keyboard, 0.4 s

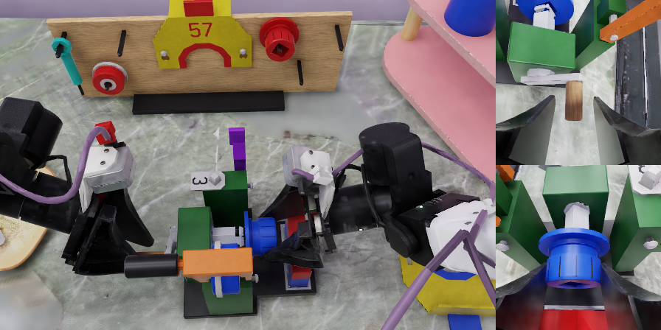R 21 603 246, -96 26 -6, -5 5 100, 54. L -138 565 211, 88 45 -13, 4 -35 -94, 44. Camera 706, -1 86 51, 100 1 0

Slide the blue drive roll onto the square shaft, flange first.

R> a2 r1 w2 x12
